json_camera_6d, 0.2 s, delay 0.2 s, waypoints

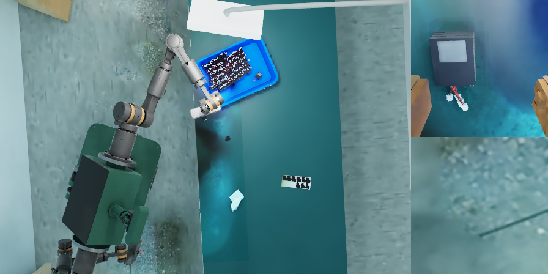R -423 699 2419, 17 2 99, -31 95 3, 72. L 2 -129 1899, 2 -3 100, 95 -31 -2, 37. Base. Camera 1976, -2 3 -100
{"right": {"position": [-0.423, 0.699, 2.419], "rotation": [0.936, 0.310, -0.164, -0.309, 0.950, 0.032], "gripper": 0.072}, "left": {"position": [0.002, -0.129, 1.899], "rotation": [-0.315, -0.949, -0.020, 0.949, -0.315, -0.025], "gripper": 0.037}, "base": [0.000, 0.000, 0.000]}

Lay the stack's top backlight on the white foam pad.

{"right": {"position": [-0.423, 0.699, 2.419], "rotation": [0.936, 0.310, -0.164, -0.309, 0.950, 0.032], "gripper": 0.072}, "left": {"position": [-0.010, -0.122, 1.927], "rotation": [-0.345, -0.939, -0.021, 0.939, -0.344, -0.025], "gripper": 0.035}, "base": [0.000, 0.000, 0.000]}
